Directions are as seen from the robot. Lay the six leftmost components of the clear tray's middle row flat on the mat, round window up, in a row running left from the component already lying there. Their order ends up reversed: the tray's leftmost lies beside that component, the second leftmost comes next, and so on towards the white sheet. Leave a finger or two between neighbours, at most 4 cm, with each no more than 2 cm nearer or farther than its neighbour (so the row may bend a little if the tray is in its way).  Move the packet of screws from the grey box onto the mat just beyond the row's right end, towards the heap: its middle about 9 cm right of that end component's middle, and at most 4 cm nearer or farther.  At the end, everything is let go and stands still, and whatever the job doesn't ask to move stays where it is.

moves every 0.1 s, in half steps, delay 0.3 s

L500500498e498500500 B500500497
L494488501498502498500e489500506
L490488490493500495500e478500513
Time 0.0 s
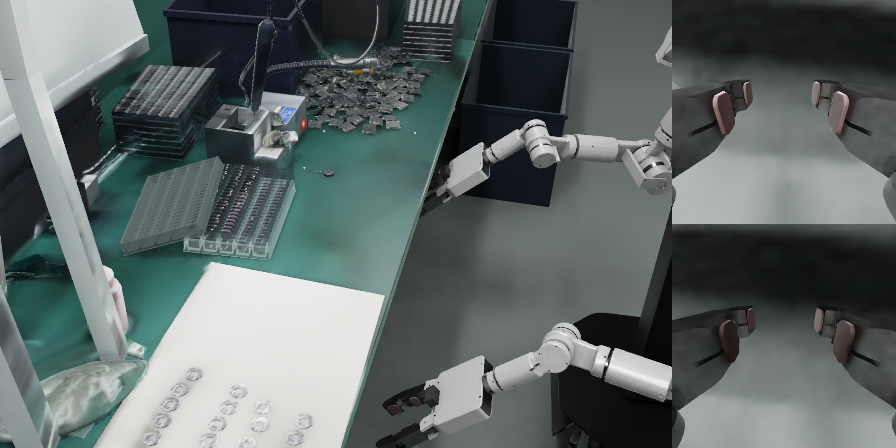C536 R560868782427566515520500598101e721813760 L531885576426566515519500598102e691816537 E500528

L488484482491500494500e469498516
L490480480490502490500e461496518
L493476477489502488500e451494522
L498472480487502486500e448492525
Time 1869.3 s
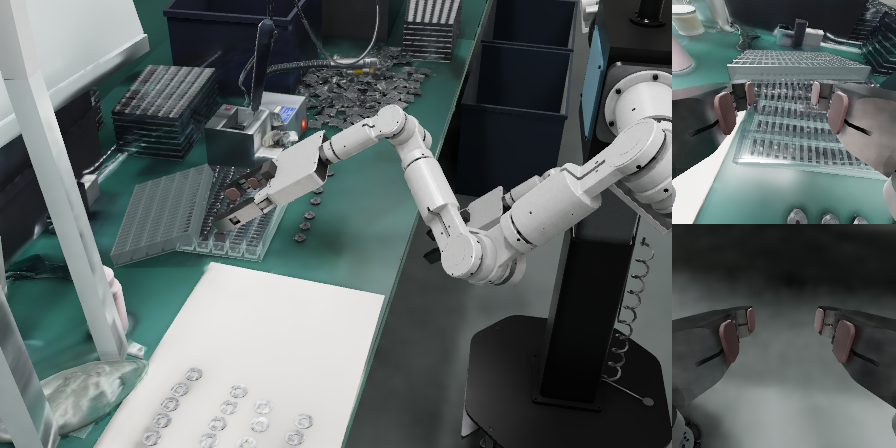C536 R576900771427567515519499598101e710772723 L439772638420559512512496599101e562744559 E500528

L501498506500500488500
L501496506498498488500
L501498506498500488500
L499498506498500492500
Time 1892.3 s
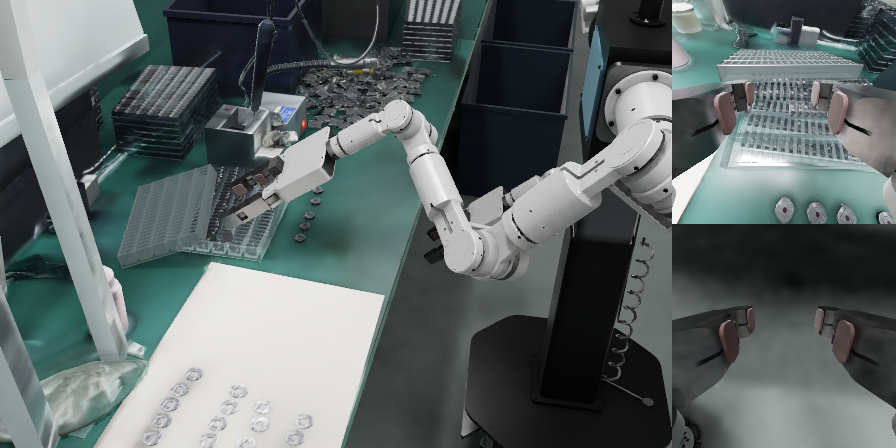C536 R576900771427567515520499598101e710772723 L442773641419557512511496599101e565747562 E500528

L497500495
L499502496
Le509510502
Le509508504
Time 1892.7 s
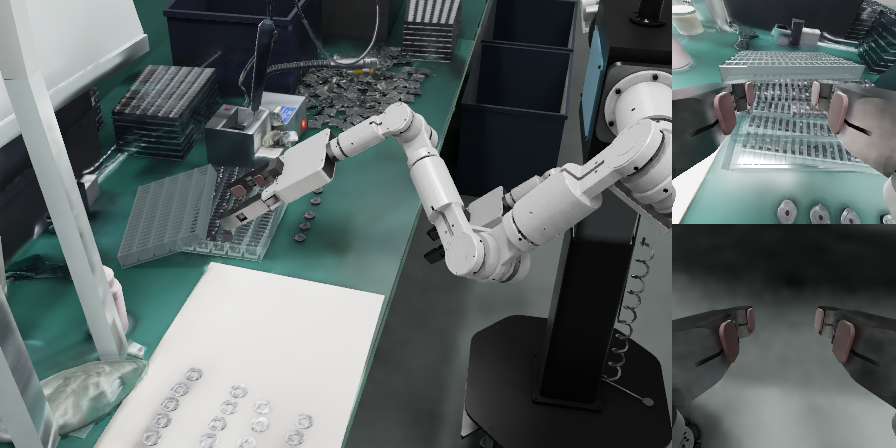C536 R576900771427567515520499598101e710772723 L442773640418557511511496599101e565748562 E500528

hold
hold
hold
L500498498
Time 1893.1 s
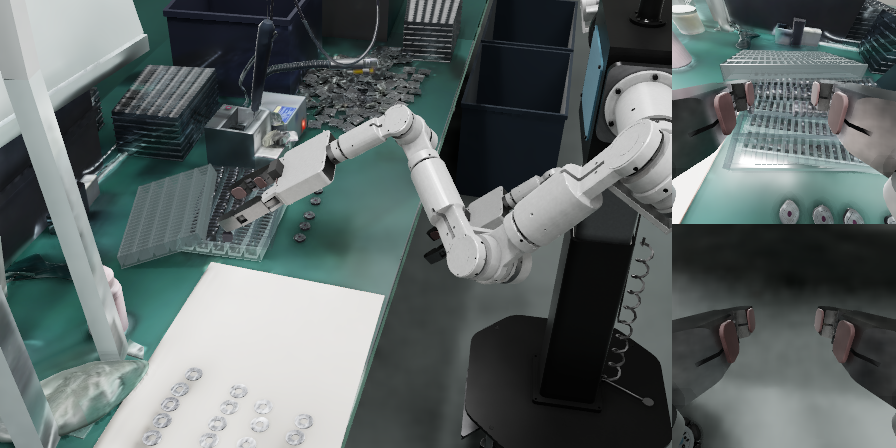C536 R576900771427567515520499598101e710772723 L442774640418557511511496599101e566748562 E500528

L502498498
L504498497
L503498495
L505498497
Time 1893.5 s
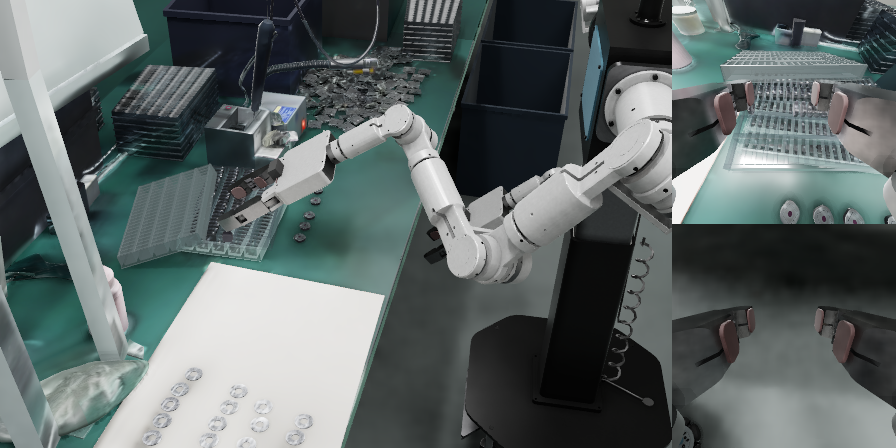C536 R576900771427567515520499598101e710772723 L442773640418556511511496599101e566748562 E500528

L506500499
L506502499
L505500497
L504500497
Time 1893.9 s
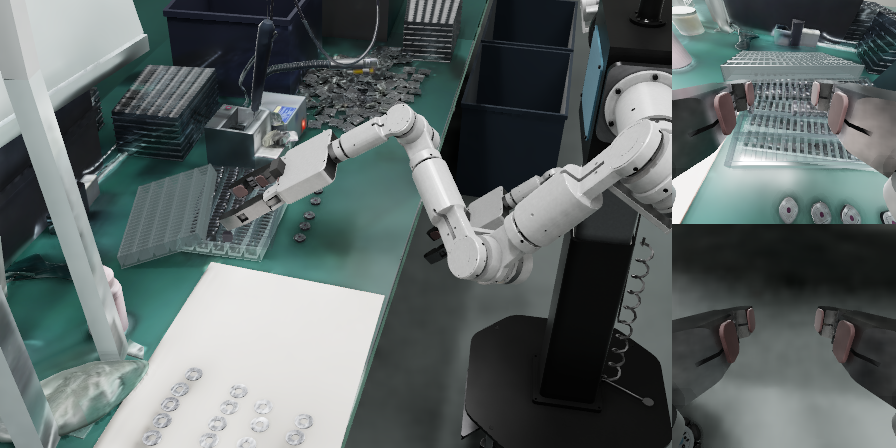C536 R576900771427567515520499598101e710772723 L443773640418556512511496599101e566749561 E500528

hold
hold
hold
hold
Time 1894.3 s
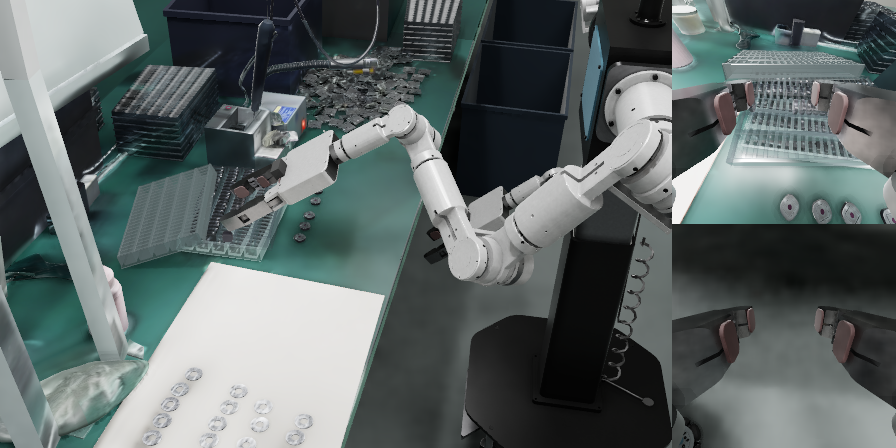C536 R576900771427567515520499598101e710772723 L444773639418556512511496599101e567749561 E500528

L502502500
L504504499
L504504499
L504504499
L502504500
L502504500
L502504498e511510502
L500506500e511512502
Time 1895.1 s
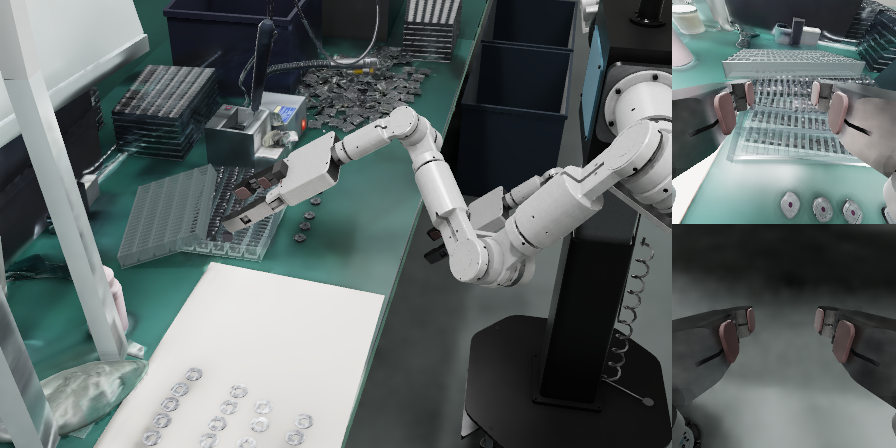C536 R576900771427567515520499598101e710772723 L444774639418556512511496599101e567750561 E500528

L500508502
L500504500
L500504500
L500504500
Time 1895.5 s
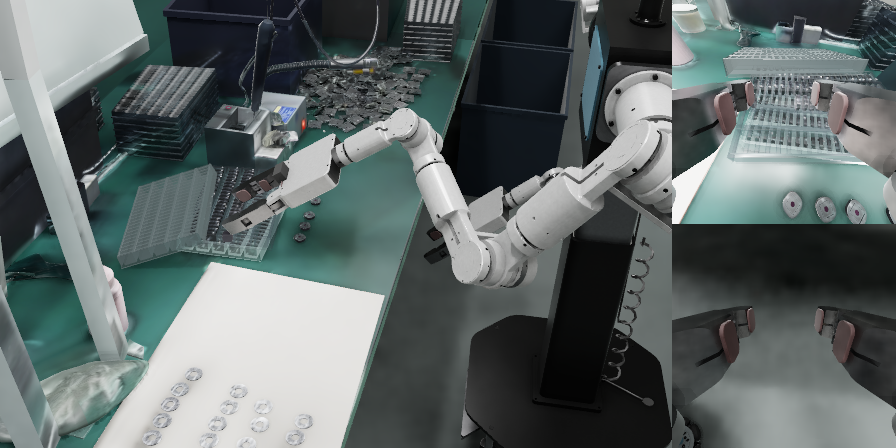C536 R576900771427567515520499598101e710772723 L445775639418556511511496599101e568751561 E500528

L502504500
L502504500
L500504500
hold
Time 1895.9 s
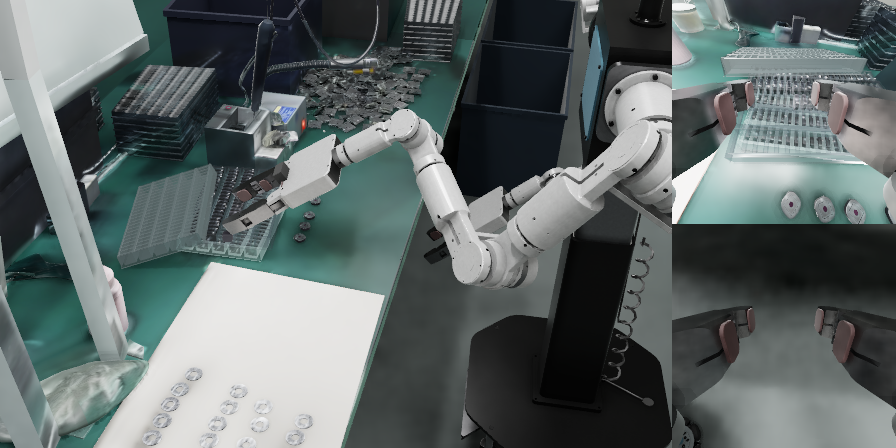C536 R576900771427567515520499598101e710772723 L445775639418556512512496599101e569752561 E500528

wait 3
L498500500
L496500501
L496498501
L494498501
L494498501
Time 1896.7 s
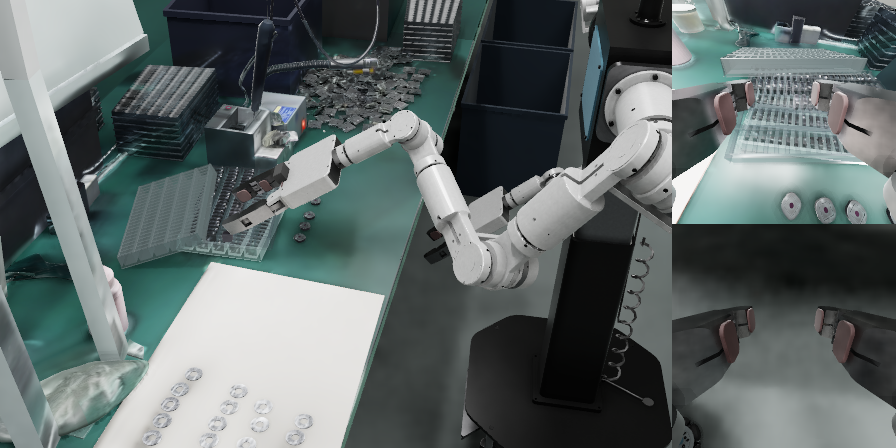C536 R576900771427567515520499598101e710772723 L444775639418556512512496599101e569752561 E500528

L496498501
L496498501
L494498501
hold
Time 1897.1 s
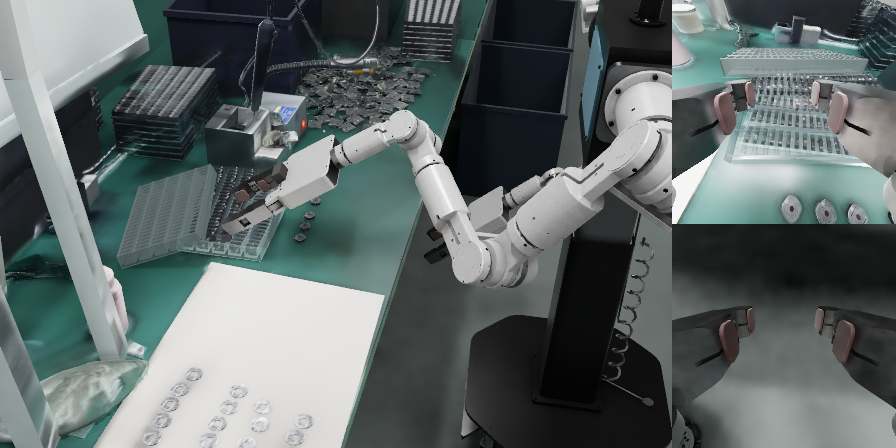C536 R576900771427567515520499598101e710772723 L444775639418556512512496599101e568751561 E500528

hold
hold
hold
hold
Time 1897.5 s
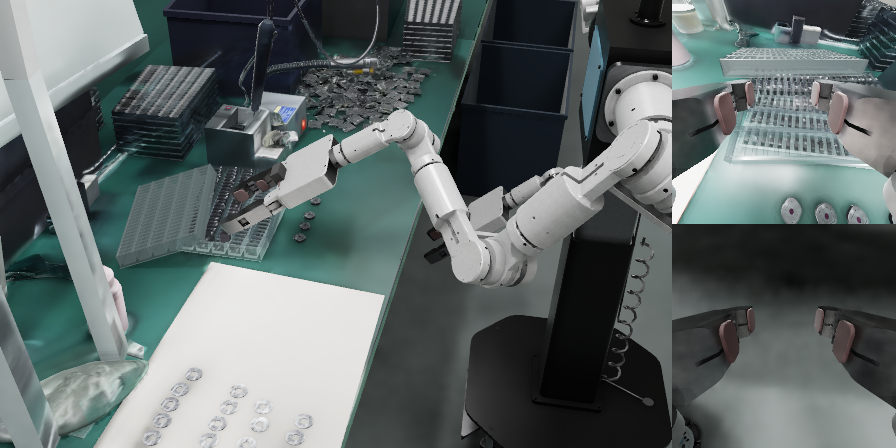C536 R576900771427567515520499598101e710772723 L443775639418556512512496599101e568751561 E500528

L498498498
L496496501
L496498501
L496496501
L498496500
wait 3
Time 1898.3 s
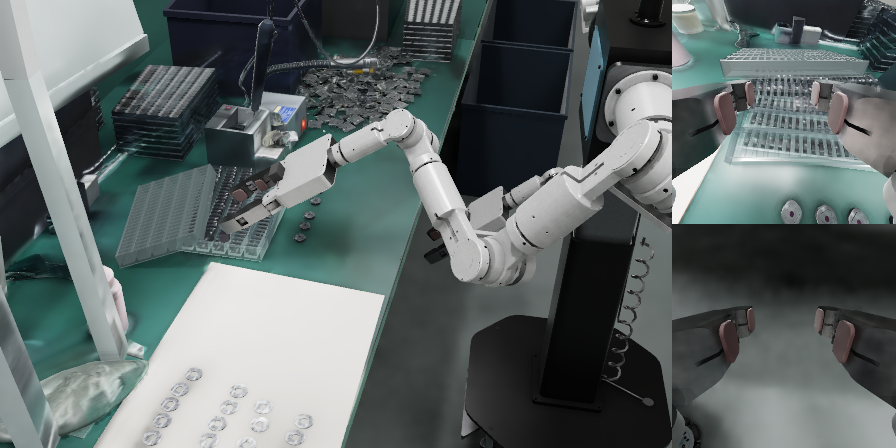C536 R576900771427567515520499598101e710772723 L442775639418556512511496599101e568750562 E500528

hold
L498498500
L496498501
L496498499
L496498499
L496500501
L496500501
hold
